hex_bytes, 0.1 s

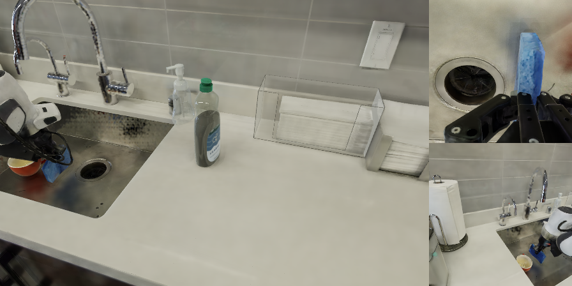R -516 600 692, 3 97 23, -98 -1 20, 4. Camera 494, 0 60 80, 100 1 0

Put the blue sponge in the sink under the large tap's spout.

80C7FE827800800800FFF
